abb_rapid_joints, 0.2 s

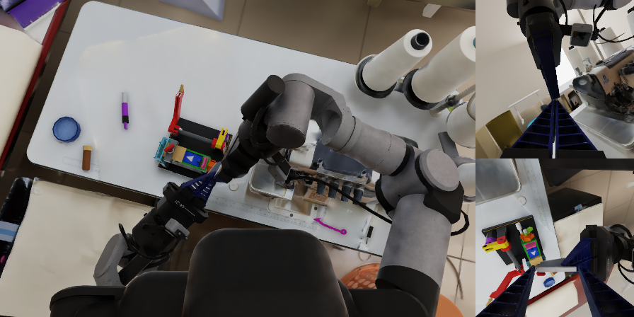R joints -65 -38 46 -103 -88 85 99, 290 34 247, -25 39 -89, -83 38 40, 63. L joints 21 21 -20 -99 -28 -53 84, 274 52 240, 62 -72 31, -56 -68 -48, 5. Camera 145 -1 1159, 18 0 -98, 0 -100 0
T_ROB_R: MoveAbsJ [-65.0,-37.7,46.2,-102.8,-88.4,84.8,98.9], vmax, fine, tool0;
T_ROB_R: g_MoveTo 62.5;
T_ROB_L: MoveAbsJ [20.9,20.6,-19.6,-98.6,-28.0,-52.9,84.4], vmax, fine, tool0;
T_ROB_L: g_MoveTo 5.2;

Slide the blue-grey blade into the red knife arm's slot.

T_ROB_R: MoveAbsJ [-65.9,-38.6,45.1,-102.9,-89.9,85.9,98.9], vmax, fine, tool0;
T_ROB_R: g_MoveTo 63.4;
T_ROB_L: g_MoveTo 0.0;
